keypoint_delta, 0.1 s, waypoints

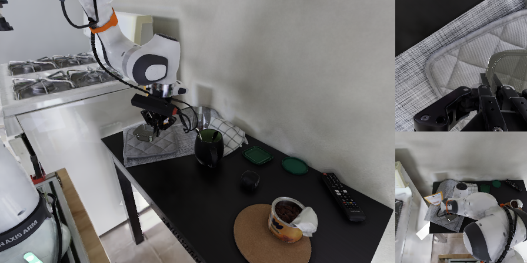R -153 433 674, -19 98 5, -95 -20 25, 10. Camera 507, 0 54 84, 100 0 0

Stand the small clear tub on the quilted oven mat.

R501498497491498503510502499
